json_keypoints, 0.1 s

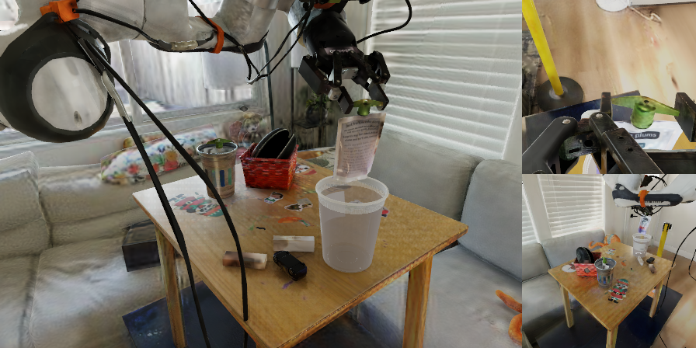R 599 -192 281, -35 -73 -59, -90 43 1, 55. Camera 136 -454 391, 64 67 -39, 71 -70 -3
{"arm": {"points": [640.3, -104.4, 352.1, 632.4, -207.9, 281.2, 564.7, -176.0, 281.7]}}

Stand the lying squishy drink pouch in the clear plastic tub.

{"arm": {"points": [639.4, -103.8, 318.7, 613.3, -198.6, 247.7, 581.8, -183.7, 247.9]}}
